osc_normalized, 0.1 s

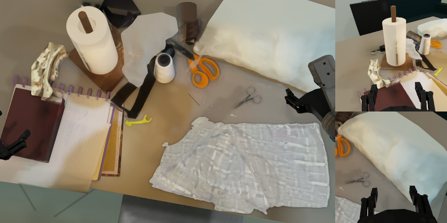R 461 -198 168, 64 26 -72, 55 -81 20, 60. L 264 429 179, 88 -39 -26, -41 -91 -2, 72. Camera 173 65 999, 21 4 -98, 17 -99 0

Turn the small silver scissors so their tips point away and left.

[0.001, 0.043, -0.009, -0.056, 0.024, 0.096, -0.50, 0.000, 0.000, 0.000, 0.000, 0.000, 0.000, -1.00]
